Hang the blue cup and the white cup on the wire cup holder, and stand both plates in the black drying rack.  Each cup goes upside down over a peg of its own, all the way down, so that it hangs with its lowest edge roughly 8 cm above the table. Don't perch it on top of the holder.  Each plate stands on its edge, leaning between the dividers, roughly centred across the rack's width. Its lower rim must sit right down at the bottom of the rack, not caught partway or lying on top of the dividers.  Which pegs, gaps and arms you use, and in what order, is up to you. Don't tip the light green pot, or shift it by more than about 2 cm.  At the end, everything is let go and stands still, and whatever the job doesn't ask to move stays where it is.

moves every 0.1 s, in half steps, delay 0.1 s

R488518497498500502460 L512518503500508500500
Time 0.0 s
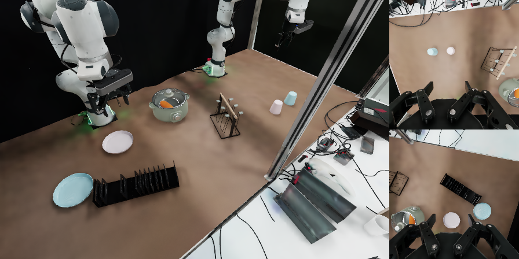C546 R427621390502600499434501425087e349561482 L630621533500600510418505444087e571565628

R476538496494500505460 L527538505498518500500
R449578491489502509460 L556578513498538500500
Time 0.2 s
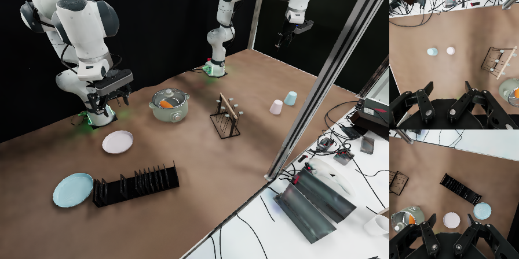C546 R426621390502600500434501425080e349561482 L631622533500600510417505445087e571565628

R424610486483502512461 L578612518496554500500
R402634488481504514470 L595638525496566500500
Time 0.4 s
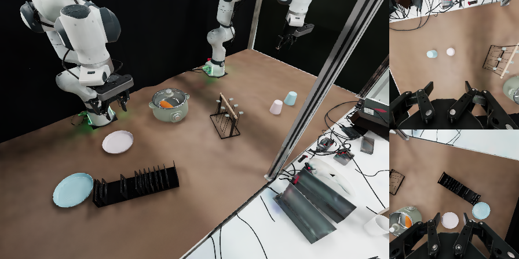C546 R424627389499600498434498425061e348561482 L635627533500600508412504452087e571565628

R389646493480504516479 L604652530496572500500
R383650498478504516489 L604654532496576500500
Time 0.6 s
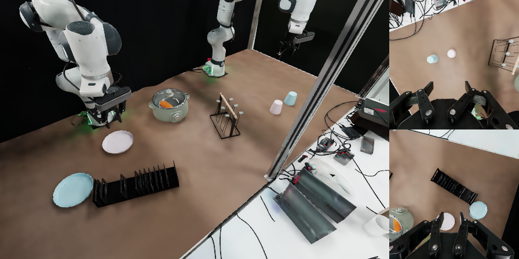C546 R419635387496600495434493425047e347561483 L640634534501600507407503463087e573565628

R383650500475504515500 L602654530496576500500
R386648501475502515500 L599650528496578500500
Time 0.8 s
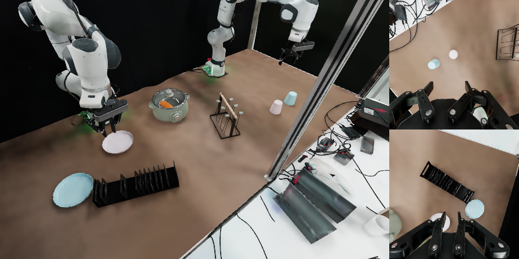C546 R409650385489599489434485426036e345561485 L651650537501600505401502485087e576566627

R387646499475502515500 L599650524496578500500
R389644499475502515500 L601650522496578500500
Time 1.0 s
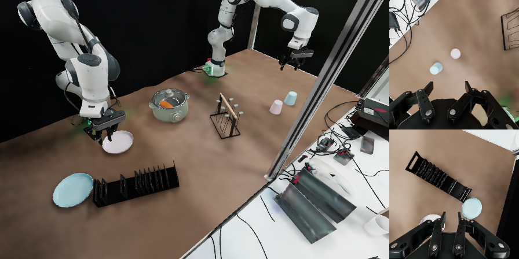C546 R403659384485598486435479427036e344560486 L656659539502600504400502499087e579568626

R391644497477502514500 L603650522496578502500
R393644495477502514500 L601646520496578504500
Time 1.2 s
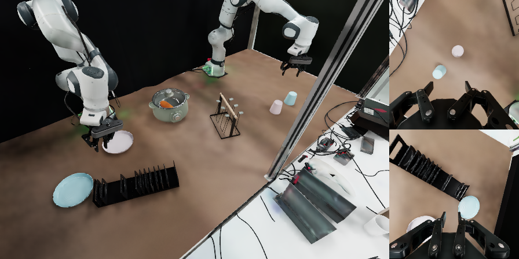C546 R393673383478595479436470429036e343560486 L666673541502600502403502523087e585571623

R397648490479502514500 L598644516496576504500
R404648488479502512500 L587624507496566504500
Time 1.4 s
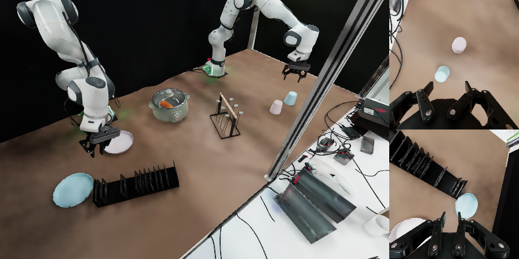C546 R386681383475593475437464431036e343560485 L672682543502600502407501537087e589574621

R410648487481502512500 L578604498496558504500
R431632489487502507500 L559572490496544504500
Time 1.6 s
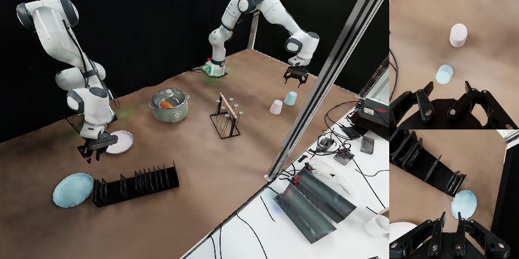C546 R376695382469590468439456434036e346561480 L680695547501600501417500556087e596579619

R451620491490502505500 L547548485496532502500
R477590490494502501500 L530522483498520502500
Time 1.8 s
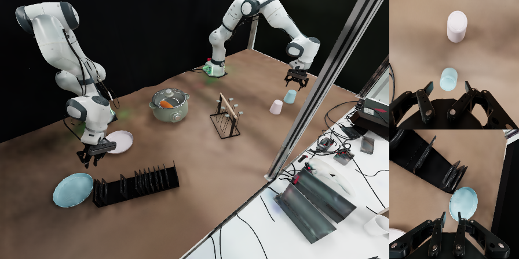C546 R370705382466587465441451436036e348563473 L684702548500600501423500564087e601583617

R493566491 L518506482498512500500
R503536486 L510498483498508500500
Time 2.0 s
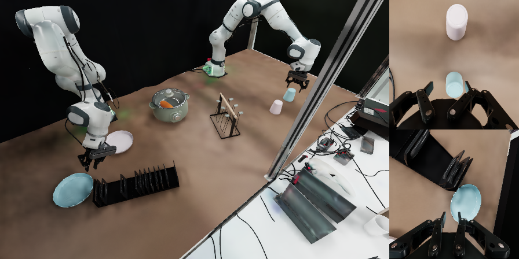C546 R367712383464587465441450436036e350565468 L686704547500600501426500567087e603585617

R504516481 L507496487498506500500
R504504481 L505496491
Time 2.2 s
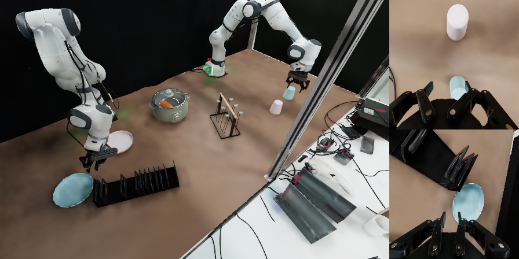C546 R367715383464587465441450436036e352566466 L686704547500600500427500568087e603586616

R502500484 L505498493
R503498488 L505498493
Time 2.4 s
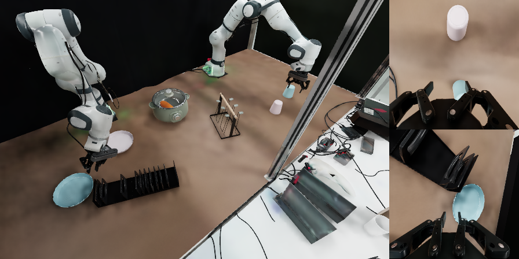C546 R367716382464587465441450437036e352566465 L686704546500600500427500569087e603586616

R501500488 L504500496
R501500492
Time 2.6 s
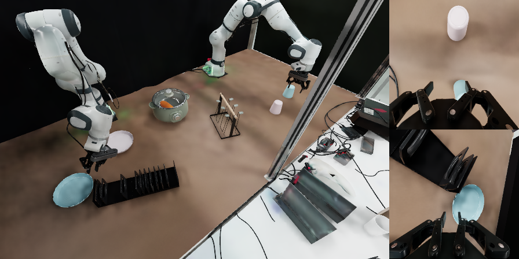C546 R368715382465587464441450437036e352566465 L686703546500600500428501569087e603586616

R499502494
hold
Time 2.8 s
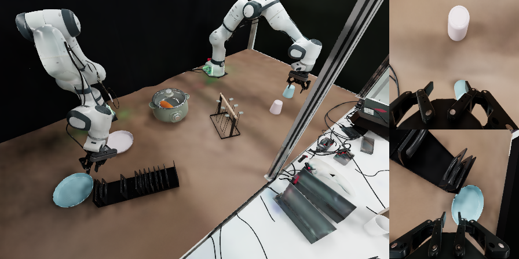C546 R368715381465587464441450437036e352566464 L687704545500600499428501570087e604586616

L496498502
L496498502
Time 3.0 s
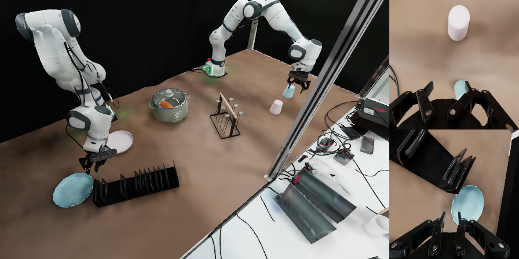C546 R368715381466587464440450437036e352566464 L687704545500600499428501570087e604586616

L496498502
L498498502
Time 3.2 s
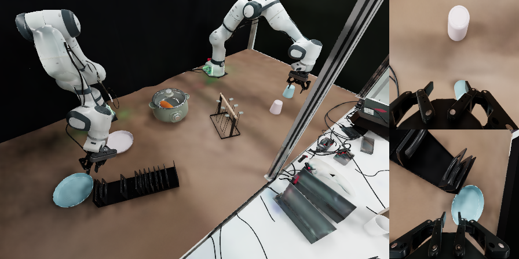C546 R368716381466587464440450437036e352566464 L687704545500600499428501570087e604586616

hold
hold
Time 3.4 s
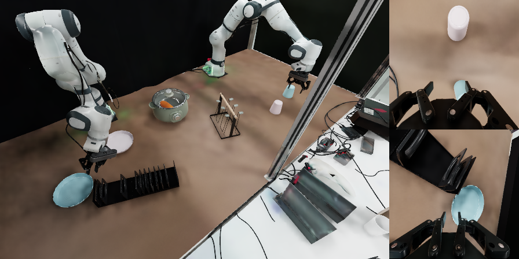C546 R368716381466587464440450437036e352566464 L687704545500600499428500570087e604586616

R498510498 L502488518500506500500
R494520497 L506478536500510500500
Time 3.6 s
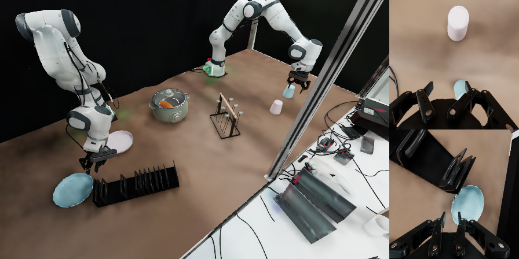C546 R368716381466587464440450437036e352566464 L687704545500600500428500570087e604586616

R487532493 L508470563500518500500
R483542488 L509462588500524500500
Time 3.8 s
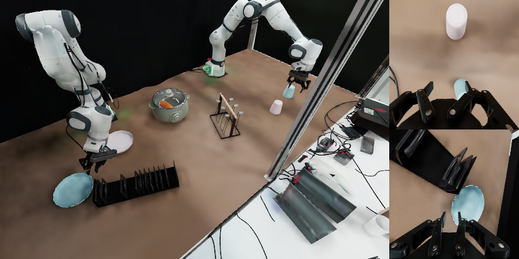C546 R367717381466587463441450437036e352567463 L688703547500600500430500572087e604586617

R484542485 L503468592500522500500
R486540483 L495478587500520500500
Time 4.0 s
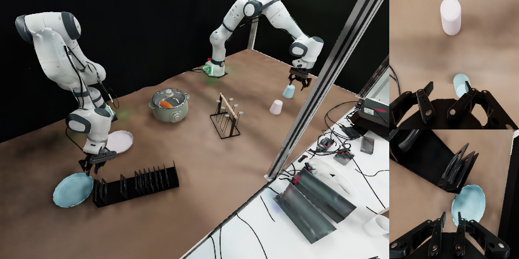C546 R366719380466587463441450437036e353568461 L691701553500600500435500576087e604584620

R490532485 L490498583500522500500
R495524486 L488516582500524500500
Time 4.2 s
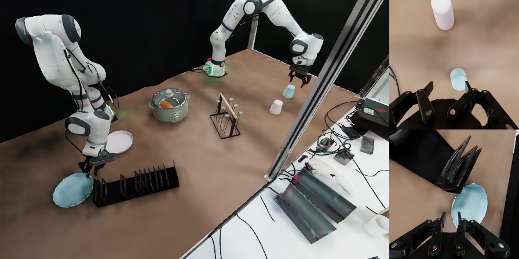C546 R364722379466587464440450437036e354569458 L692700559499600500439500579087e604583623

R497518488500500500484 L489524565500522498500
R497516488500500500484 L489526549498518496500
